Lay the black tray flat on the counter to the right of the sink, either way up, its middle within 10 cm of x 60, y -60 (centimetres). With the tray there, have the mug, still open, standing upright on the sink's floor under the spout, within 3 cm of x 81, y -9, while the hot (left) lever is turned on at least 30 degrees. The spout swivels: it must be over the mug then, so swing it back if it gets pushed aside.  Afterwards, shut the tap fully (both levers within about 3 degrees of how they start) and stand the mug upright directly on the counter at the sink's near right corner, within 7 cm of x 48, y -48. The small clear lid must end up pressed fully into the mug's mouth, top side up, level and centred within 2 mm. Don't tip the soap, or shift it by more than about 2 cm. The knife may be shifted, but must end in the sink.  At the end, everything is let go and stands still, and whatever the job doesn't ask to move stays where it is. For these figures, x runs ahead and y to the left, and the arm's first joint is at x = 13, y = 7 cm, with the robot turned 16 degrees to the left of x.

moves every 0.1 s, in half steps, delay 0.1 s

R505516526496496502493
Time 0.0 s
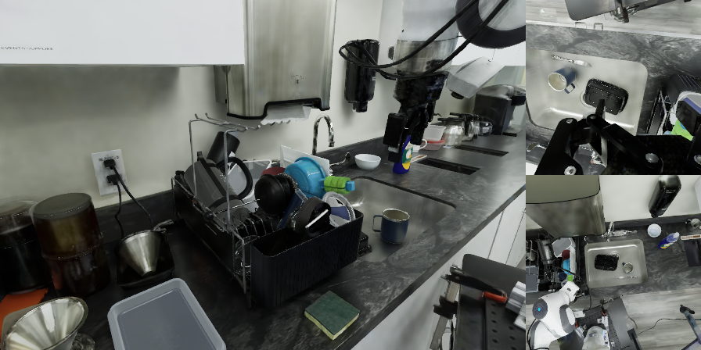C520 R574544389511597521427522436088e655443301

R510532552493490503493
R521562604487482506481
R531586648483476505487
R538604678480472504475
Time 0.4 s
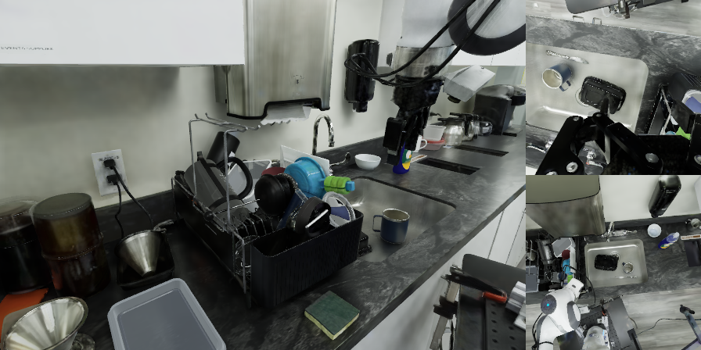C520 R576548395506598518429517431074e652441307

R538612693479470502484
R531614698478468501472
R525616698477468501480
R518618693479470502475
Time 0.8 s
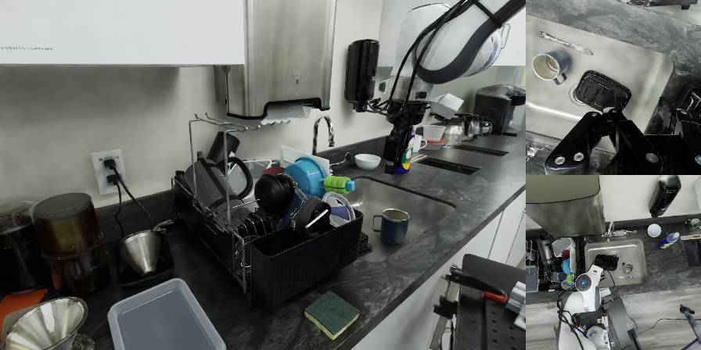C520 R583563419500600508440506420047e638437328

R515618685483472501484
R512620674487474501480
R513620662489478500487
R512618648492480501493
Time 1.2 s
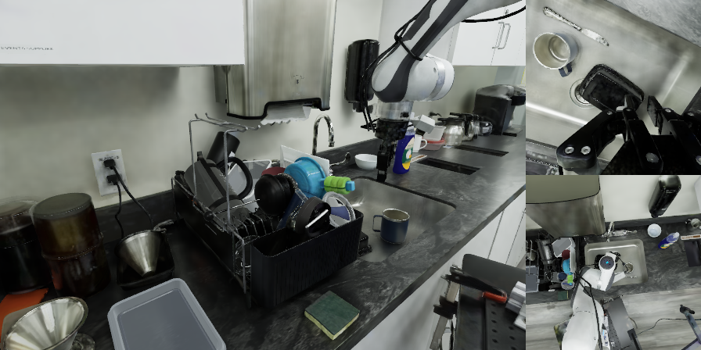C520 R588579443498600498450497413022e619443353

R510616635492484501500
R506612619493486503500
R502610610493488503500
R501608602495490504500
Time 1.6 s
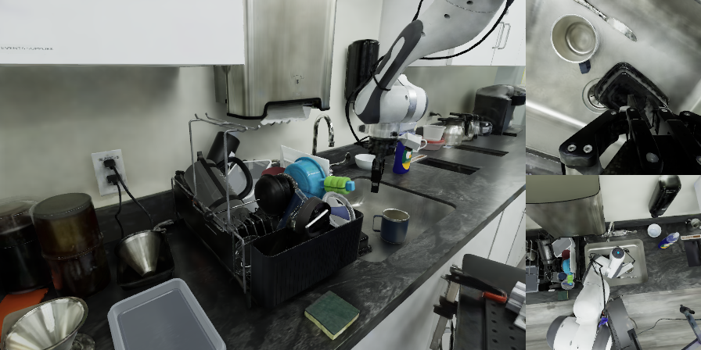C520 R591596461499600495457496410018e609457373

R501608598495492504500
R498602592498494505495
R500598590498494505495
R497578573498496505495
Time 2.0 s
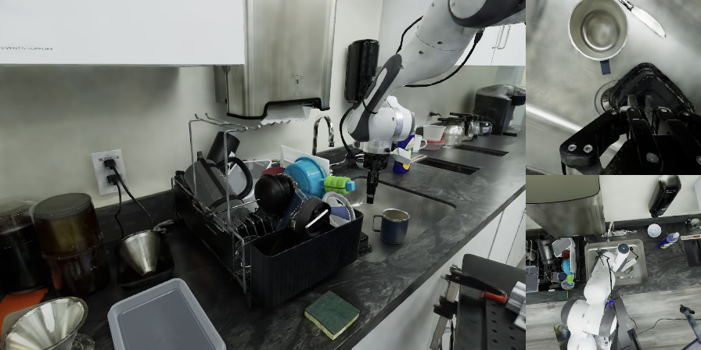C520 R594612473500600494461495408015e606471386

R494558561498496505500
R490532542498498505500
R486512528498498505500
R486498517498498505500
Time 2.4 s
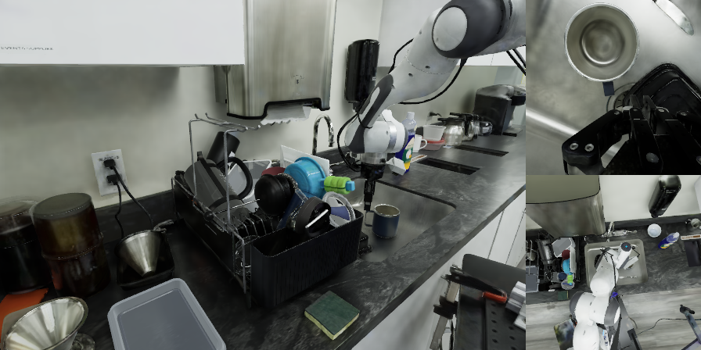C520 R595622480500600494462495408012e606481392

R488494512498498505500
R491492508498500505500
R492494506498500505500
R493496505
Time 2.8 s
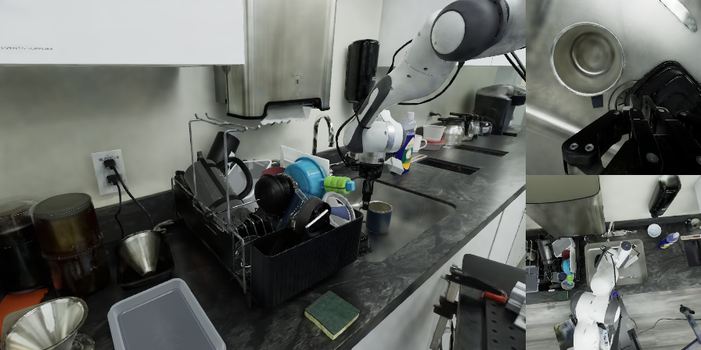C520 R594622481500600494462494408012e606482393

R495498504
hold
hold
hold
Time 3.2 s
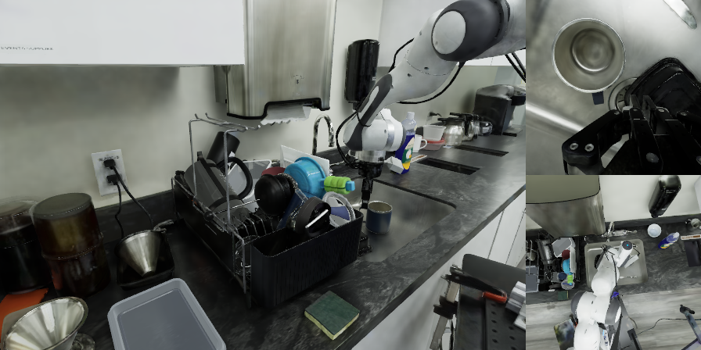C520 R593621482498600493462493408012e607482393

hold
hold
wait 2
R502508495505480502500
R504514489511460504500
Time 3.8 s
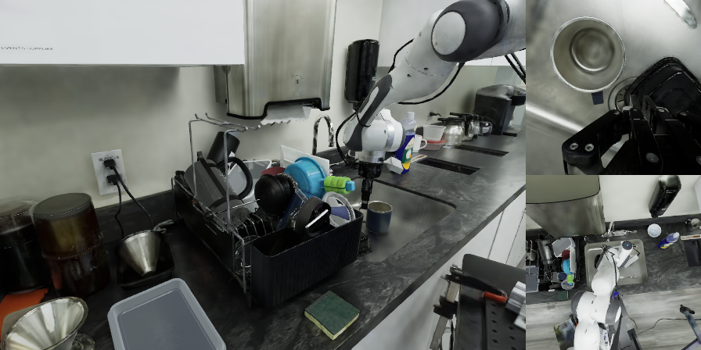C520 R593621481498600493464493407012e607483394

R507526482518434505500
R512534473525416507500
R516546467527412506500
R515550465524416505500
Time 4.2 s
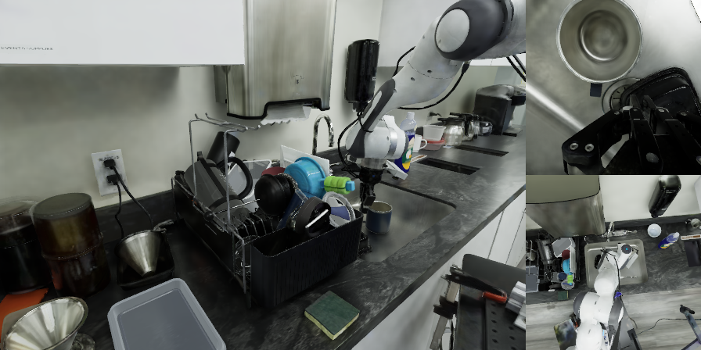C520 R592627480494600500495499400012e610483395

R513570470518442501500
R509592481513466499500
R487582484508482499500
R466568482506490498500
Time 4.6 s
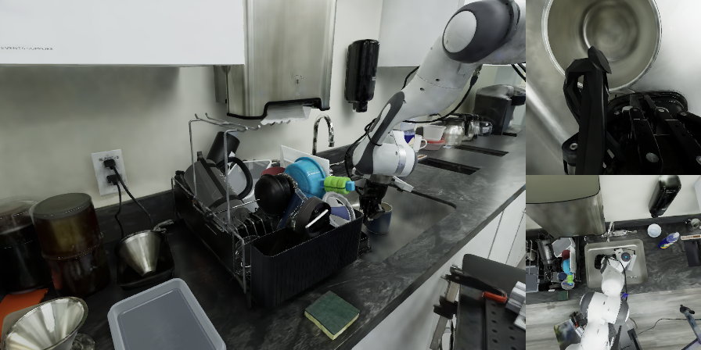C520 R594637476491599504521506403012e615486398

R450538491504504498500
R448514501504518498500
R458500509500540500500
R472498510496558502500
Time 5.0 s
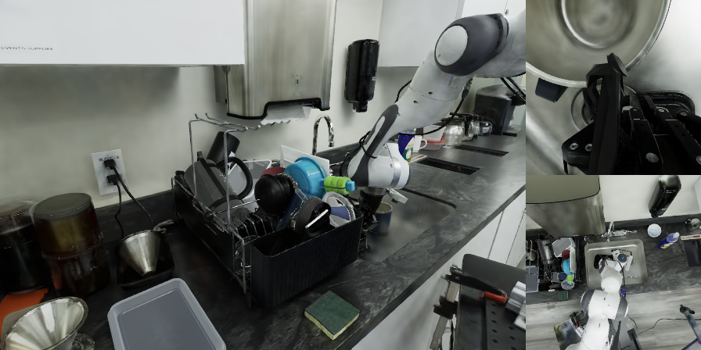C520 R588644473490599504519506402012e613492399

R484500509492572501500
R493504505489576500500
R493504503486578497500
R492504501483580496500
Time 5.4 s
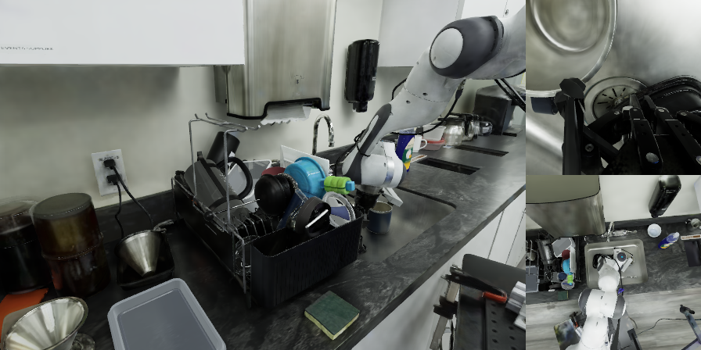C520 R585644474488599503484501401012e610493399

R487504501482580495500
R487504501482580495500
R486504497482576493500
R485506496481574491500
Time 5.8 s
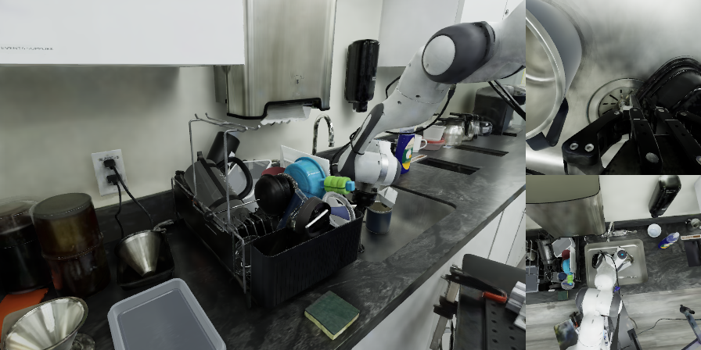C520 R584644474488599498447492416012e606494398

R480506489482560493500
R473508483485546496500
R477508482489528496500
R480508480492516497500
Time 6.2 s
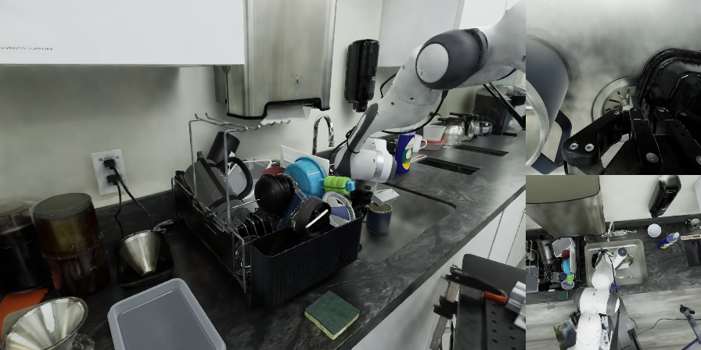C520 R582644475488599494425487435012e603496397

R484508479494508496500
R484508479494506496500
R485508480494504496500
R485508480495504498500
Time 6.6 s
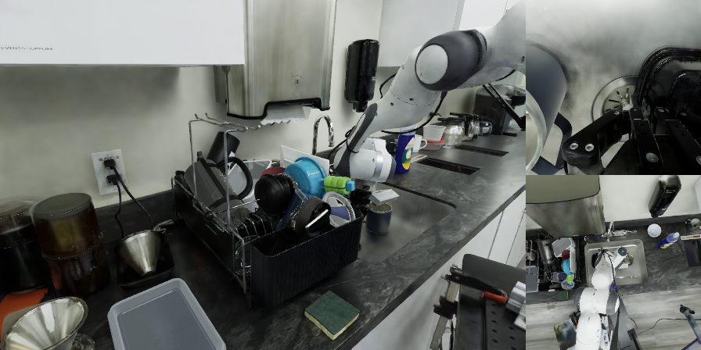C520 R582644475488599493423486438012e602496397

R485508480
R485508480
R485508480
R485508480
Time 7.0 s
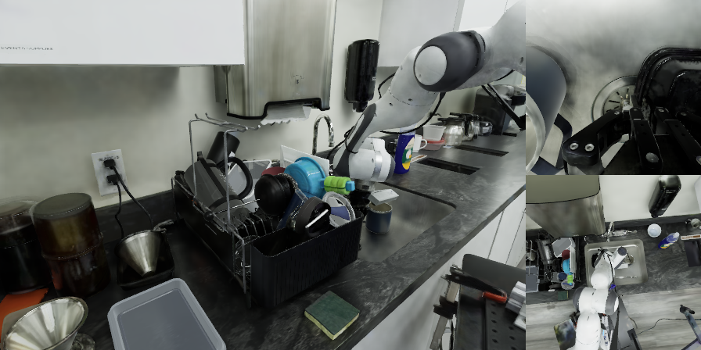C520 R582644475489599493422487439012e602496397

R485508480
R485508480
R485508480
R486494482496500500504
R486480482494500502500
R487464484493500503516
R486450482490500507512
R487438480487500510527
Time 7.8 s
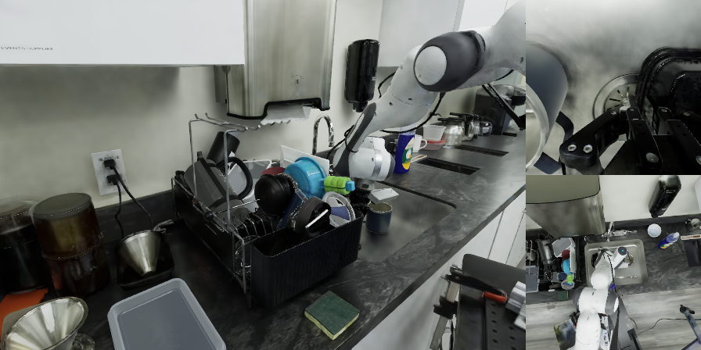C520 R582642476489599493422487439022e602496397

R484432474485500515518
R484432472483500521533
R482436469480498524526
R475446463473496533518
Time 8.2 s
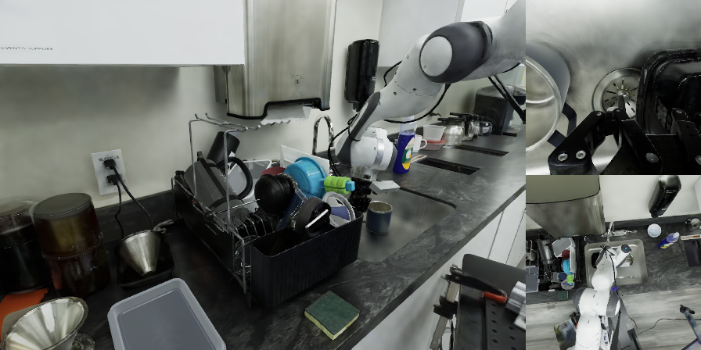C520 R581635476484598488422480441048e605492397

R469456459468496542510
R461466456463496551500
R459474457460496554500
R457484460461496556500
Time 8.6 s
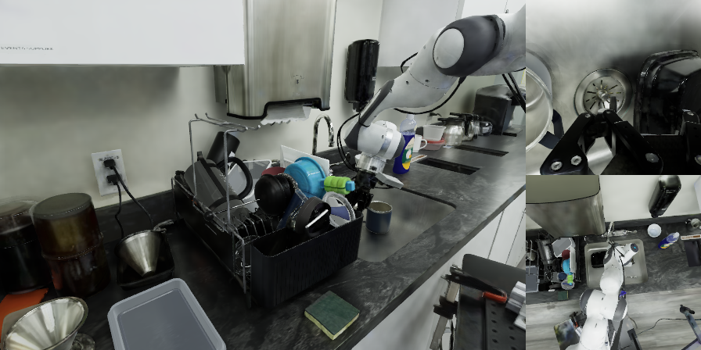C520 R579627473466590473427457446062e614491399

R456494464461496556500
R456498469466498552500
R457498471469498548500
R457488471476498536500
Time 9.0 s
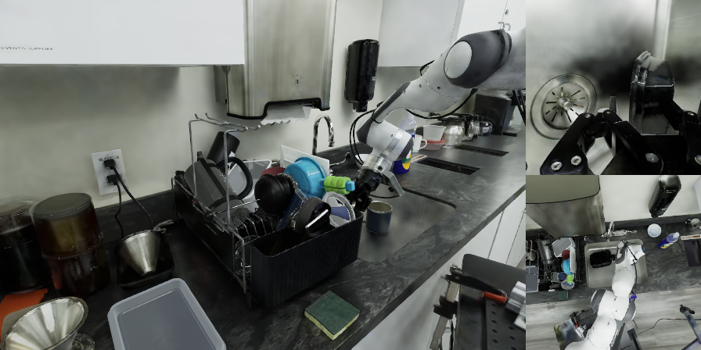C520 R573622467444570456443429459062e624499403

R455480472483496527500
R452470469489496520500
R451462467493498514500
R453458468496500511500
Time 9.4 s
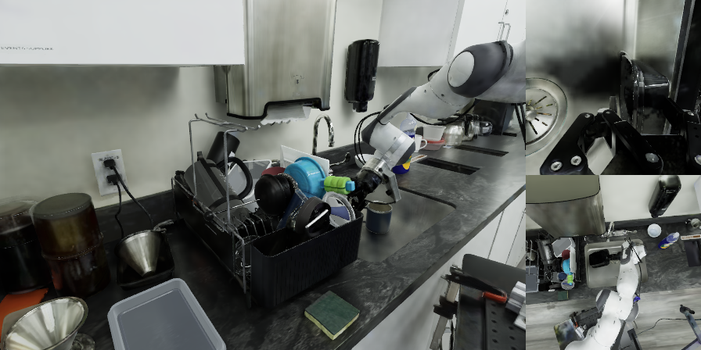C520 R567616463435556449455417467062e627504405

R459454465495500509500
R465450460496500506500
R471446458495502504500
R476442460
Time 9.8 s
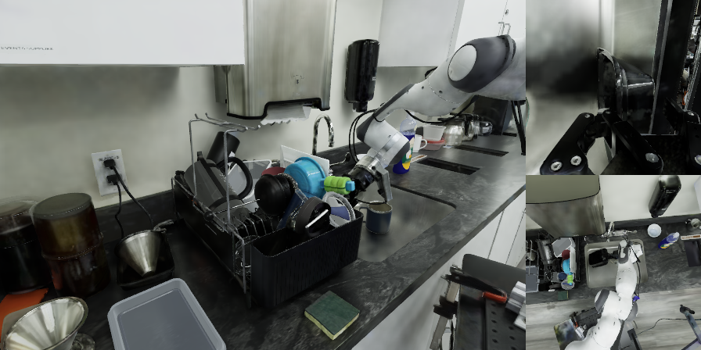C520 R558610458432549446462413469062e626501404

R478440459497504499500
R481444462499504498489
R482452464500504496489
R493468473501504493490
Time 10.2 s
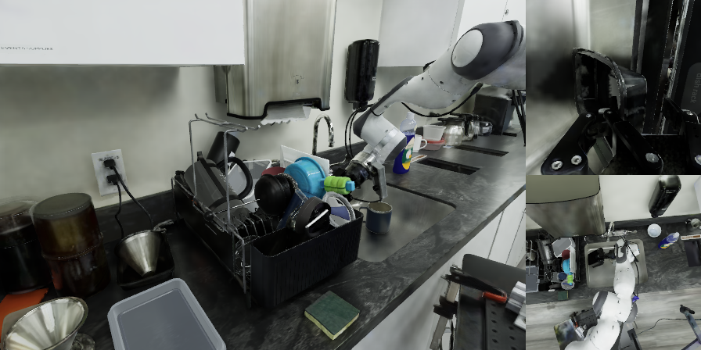C520 R551602453430544444466410472056e626496403

R501482482503504492500
R510494493505506491481
R515500500505506491481
R519502503505506491463
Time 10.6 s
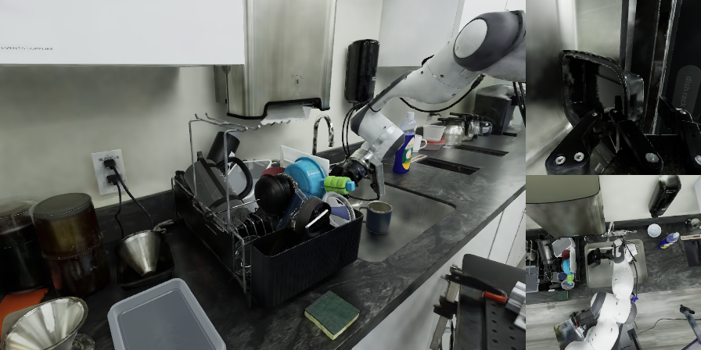C520 R548599450430543443467410473046e625492402

R519504505505506491472
R520500506505506491467
R520494506505506491476
R527486508507504491481
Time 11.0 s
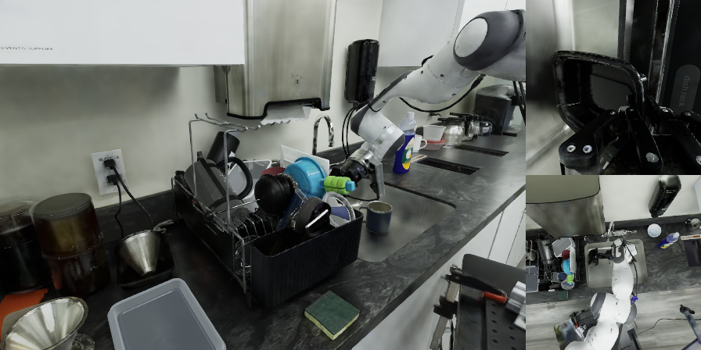C520 R547598449429542443468409474018e625492402

R534478509508504488484
R543470508508504488489
R545460504506504489489
R558450499506504489489
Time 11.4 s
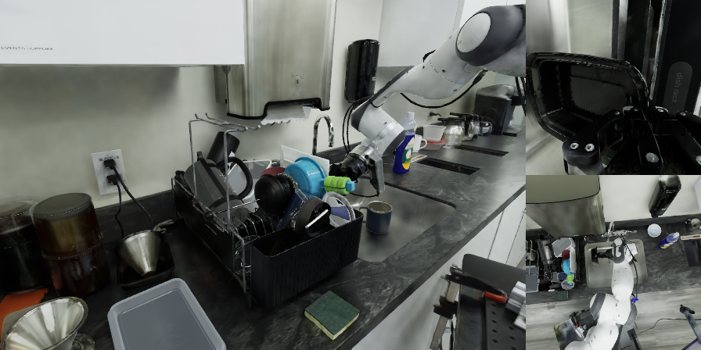C520 R547594450429542444468409473011e625489401

R569446494504502489490
R574450490504502489490
R573458488502502490490
R562474486502500490490
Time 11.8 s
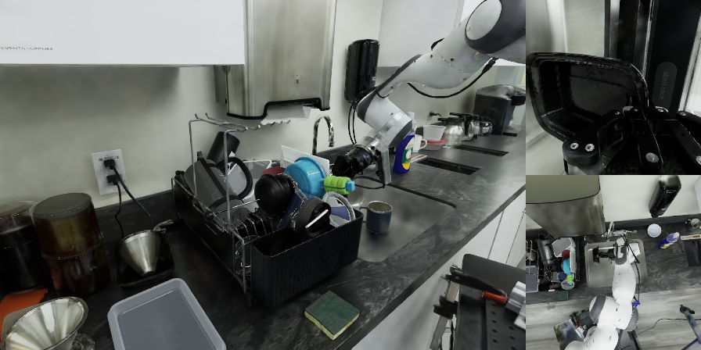C520 R552587451428543445467410472011e627484399

R548486486502500490490
R538496486502498490490
R533498486502498490490
R532500488502498490490
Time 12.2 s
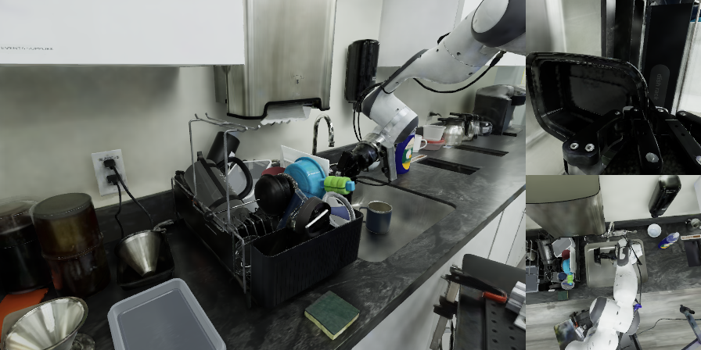C520 R555585451428543446466410473011e629481397

R533498490505498491490
R528496494503500492490
R521496498504500494490
R511500500
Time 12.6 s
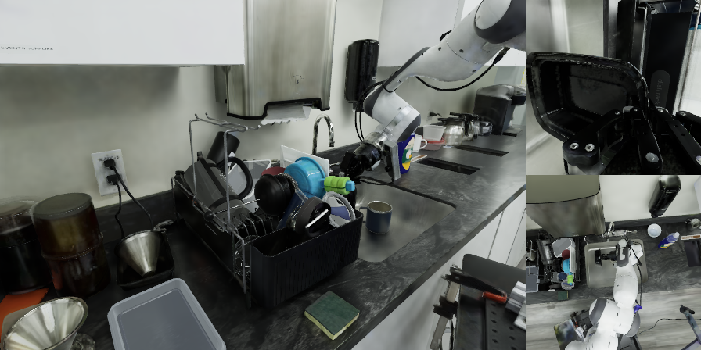C520 R558585449430545445464411472011e629479396

R503504501
R497508503
R494508502
R494506502
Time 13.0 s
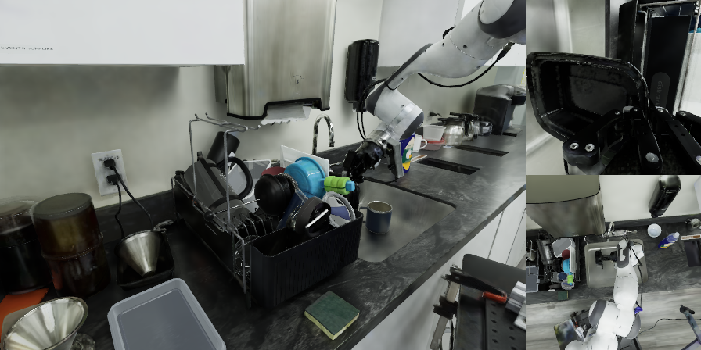C520 R559584449431547446463412471011e630477395

R494504502
R493502503
R494502502
R495502504
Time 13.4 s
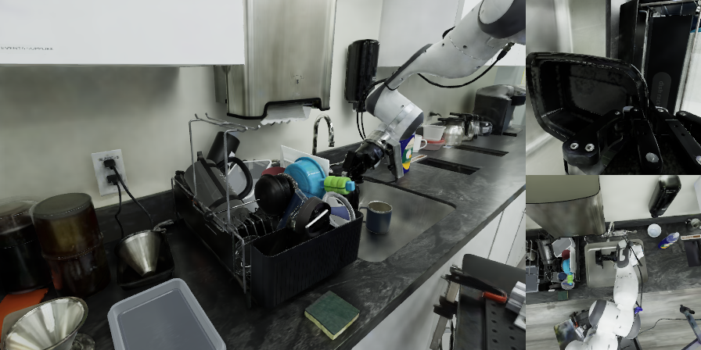C520 R559584449431547446463412471011e630477395

R497502503
R498502505
R500502504
R520492515504500494490
R540482526510500487490
R580458548518500477490
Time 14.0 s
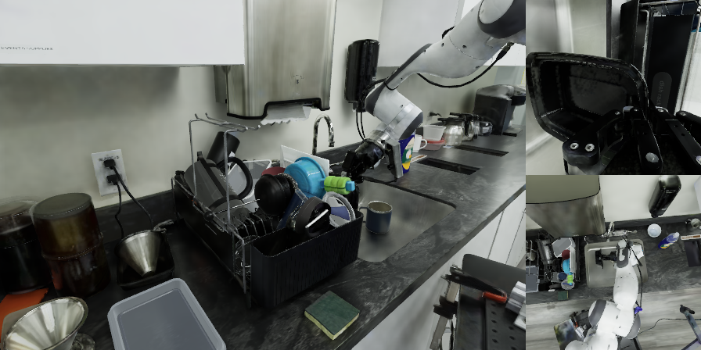C520 R559585450431549446462413470011e630477395

R612434563525502467490
R634420573530502459490
R643416573535502454490
R644430571536502452490
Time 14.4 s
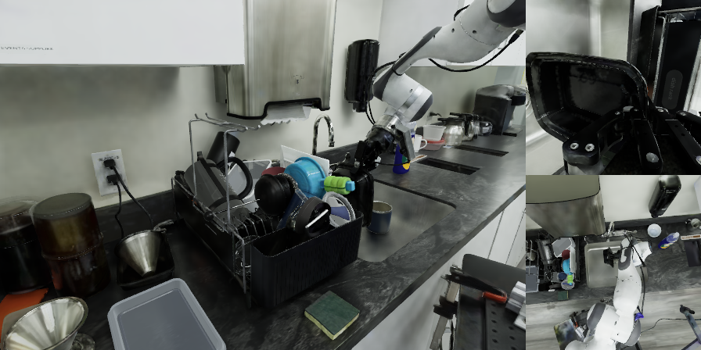C520 R575578460440565453449424459011e631471391

R643448569537502449490
R642474567538502447490
R642492567541502443490
R644508566541502443490
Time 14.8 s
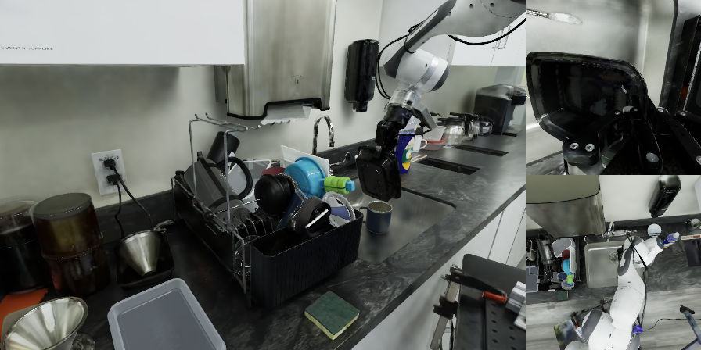C520 R598571474461587470432451446011e631463385

R644518562543502442490
R643528558541502443490
R641536554540502446490
R638544552535502450490
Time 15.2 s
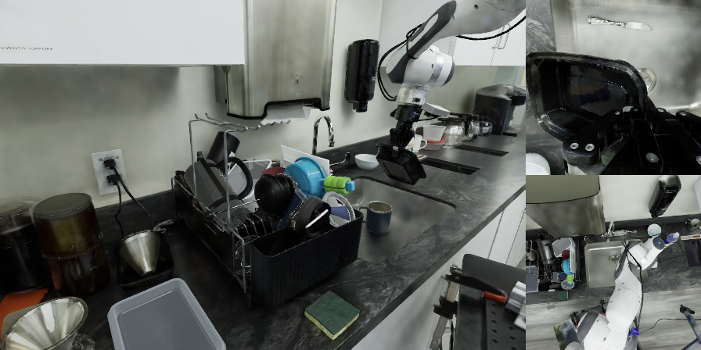C520 R620574488489599493422487439011e629461383

R634552549534502453490
R629566551531502456490
R625578553531502456490
R622588554530502459490
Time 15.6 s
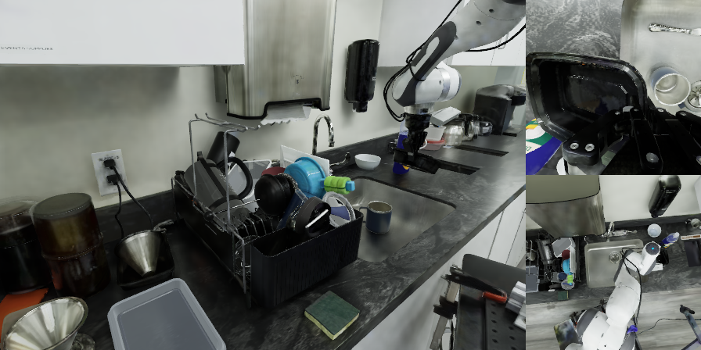C520 R639581498514598512423519439011e627463384

R620592555528502459490
R607588550524502466490
R594582546521502469490
R571570537515502478490
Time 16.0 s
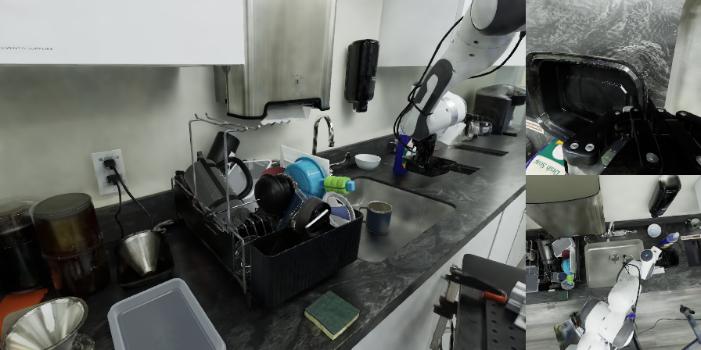C520 R656594505532591526428542444011e623472391

R551560532509502485490
R534548524504502489490
R529538518503502492490
R523524514502502495490
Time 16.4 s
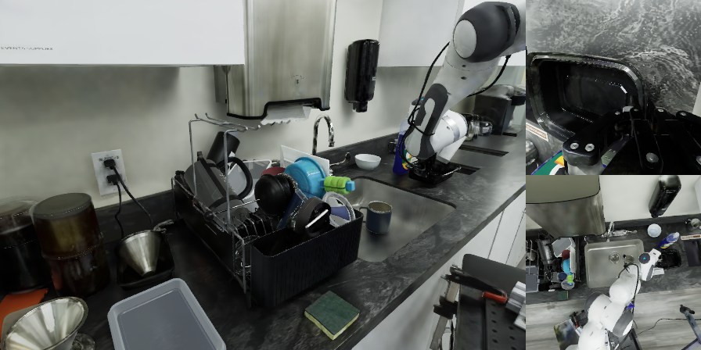C520 R661603508538587530431548446011e621480396

R521512508
R520504506
R521502504
R520502502501504497529
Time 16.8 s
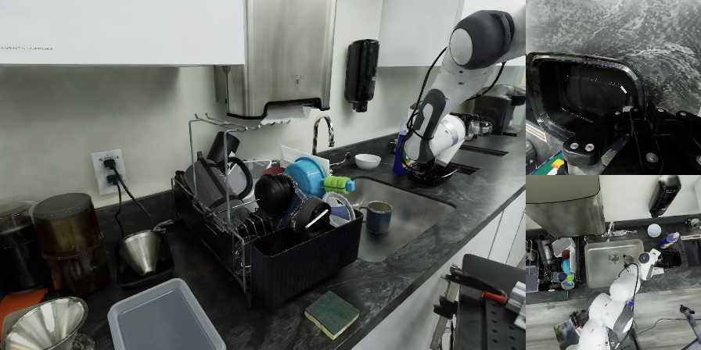C520 R661605510538587531432549446011e620483397

R522502499501504497529
R519504498499502498528
R511504500499502498520
R498486494499500498512
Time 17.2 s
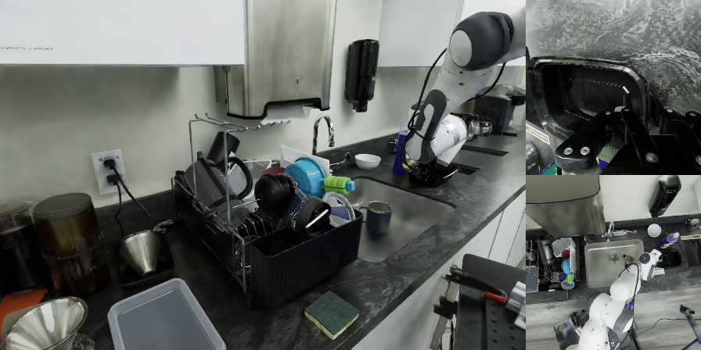C520 R664605510540586531432550447032e621483398

R486470488
R475448478498506501500
R464430468498510505500
R454420450494530511500
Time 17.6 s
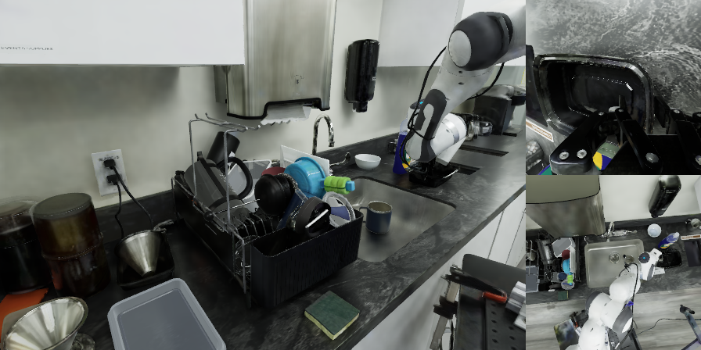C520 R663603511540586532432552448040e620482397

R449416433489548520500
R445418424487566525500
R441422419486576532500
R441430425486578532500
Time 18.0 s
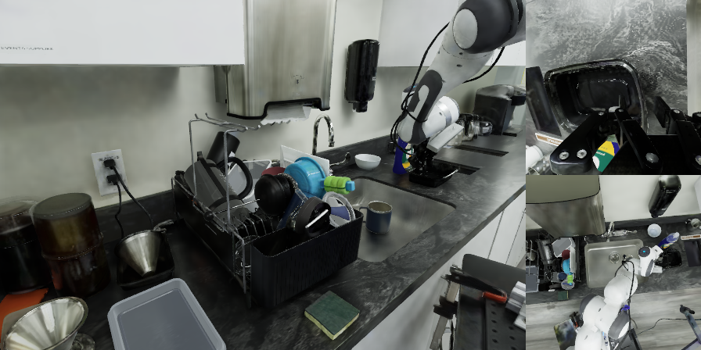C520 R658592506541589521418546465040e618475392

R442436431488576533500
R450452445490560528500
R454466454491546524500
R463482464492526517500
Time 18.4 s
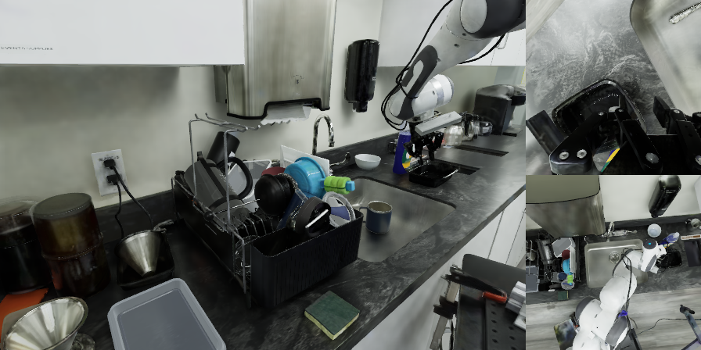C520 R652583499534594504406534496040e617470389

R470492471493514514500
R474496474494508511500
R474496476494504511500
R475496478493504509500
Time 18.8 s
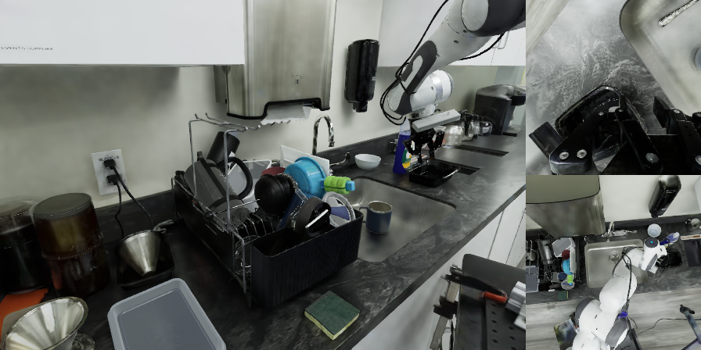C520 R651582498532595501405532503040e617470389

R475496478493502509500
R478494484495500509500
R484494487498498505500
R492494491
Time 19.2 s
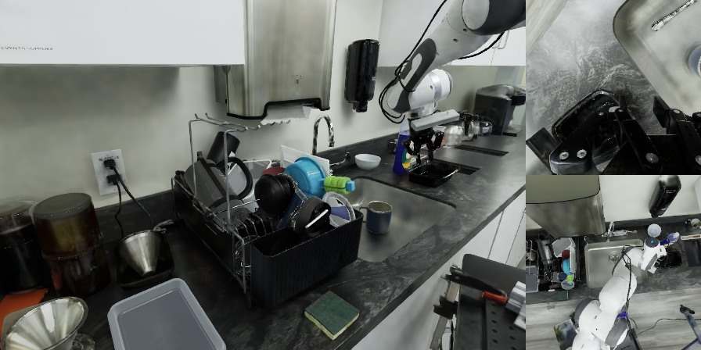C520 R649581496529596499405530505040e617469388

R497498493
R500502491
R501504493
R501504497
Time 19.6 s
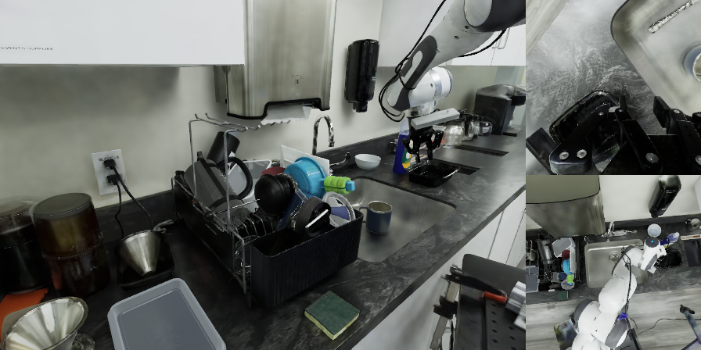C520 R648581496528596499404528503040e618468388

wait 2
R500500504
R502500504
R502500504
R502500504
R502500504
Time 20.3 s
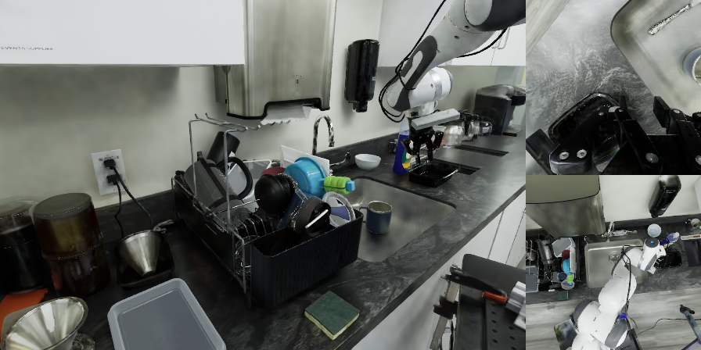C520 R648581495528596498404528503040e618468387

hold
hold
hold
R503502501500502500500e501502502
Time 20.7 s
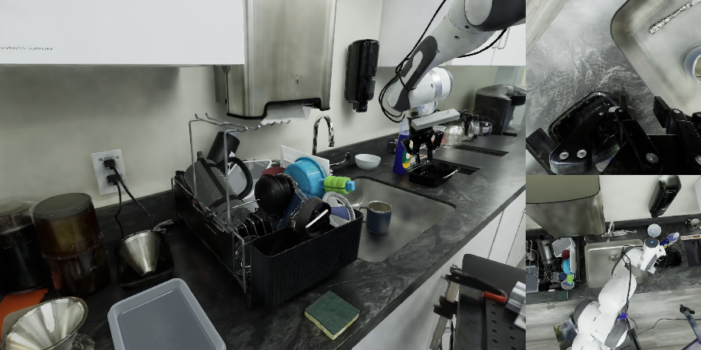C520 R648581495528596499404528503040e618468387

R502506499502506499500e503502501
R501516497504510498500e503504503
R498526496506516498500e504504505
R495536493507522497500e508506508
R491546493509528496500e510508509
R491554493513532494500e514510512
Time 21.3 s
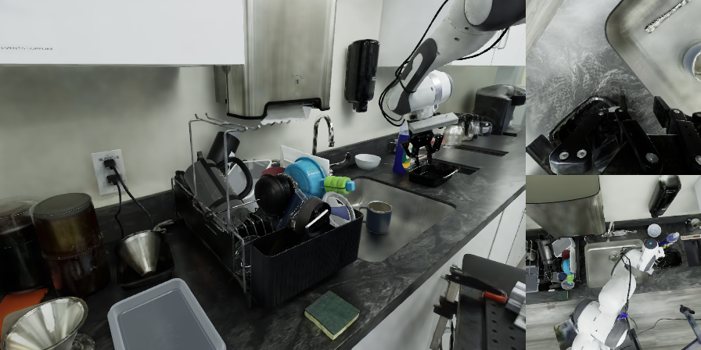C520 R647584494528596499405528510040e618468387

R489560494515534494500e514512513
R485564491515536495500e515514515
R481568491518538497500e515516515
R474572491519540498500e518518516
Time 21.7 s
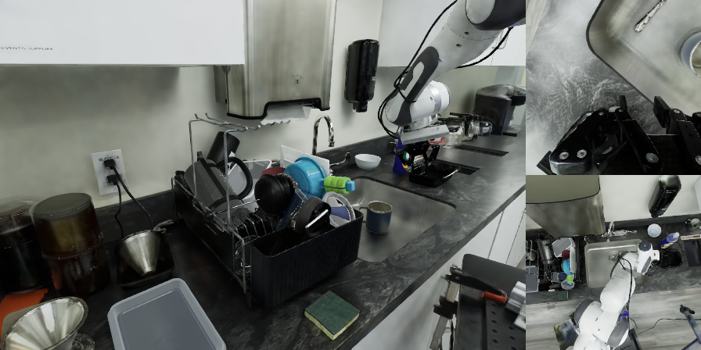C520 R644592492529596501408528528040e619469388

R469574489520540500500e519518518
R462574488520540502500e519518518
R457572486519540505500e521518517
R452568486520540506500e521518517
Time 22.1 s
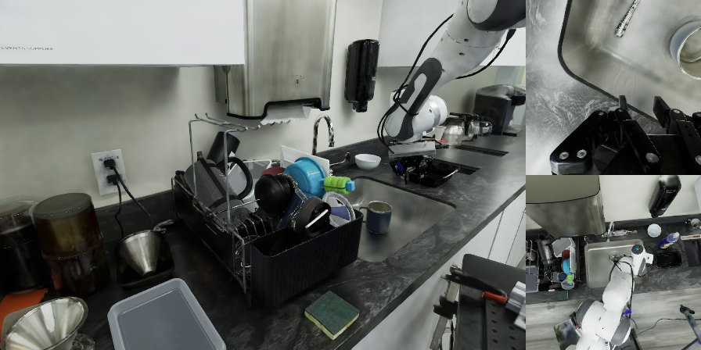C520 R637602489529596505415523547040e620470389

R450564485519538509500e520516515
R447560484518538512500e520516515
R448554481516536513500e522516515
R449550483516532513500e521514513
